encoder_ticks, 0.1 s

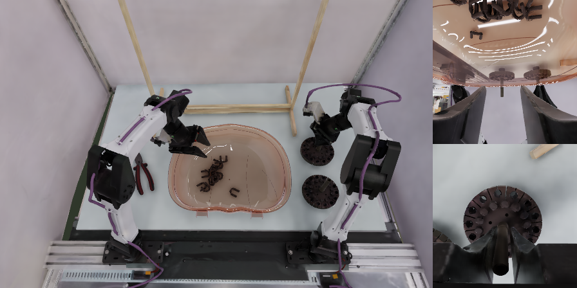R joints -15 112 91 -62 -28 -71, 386 -355 100, 22 44 -87, 85 -52 -5, 17. L joints -23 109 95 -72 24 -101, 311 70 172, -8 -40 -92, 98 -21 1, 43. Camera -160 -7 976, 52 3 -85, 1 -100 -4
1873,3327,3080,1342,1725,1236,17,1787,3283,3126,1231,2316,901,43

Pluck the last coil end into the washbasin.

1870,3331,3067,1377,1715,1228,50,1787,3283,3126,1231,2316,901,43
